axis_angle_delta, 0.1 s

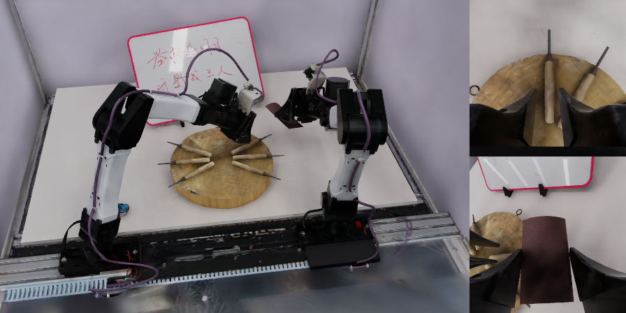R 370 -242 139, 77 58 -27, 47 -80 -36, 66. L 324 -112 99, 37 -68 -63, -88 -48 -1, 27. Camera -739 62 1041, 72 -10 -69, -13 -99 0

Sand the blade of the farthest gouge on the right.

right position: 0.0 0.0 0.0; gripper: 4.6
left position: -0.3 0.1 -2.9; rotation: 0.55 0.77 -0.34 1.5; gripper: 2.8
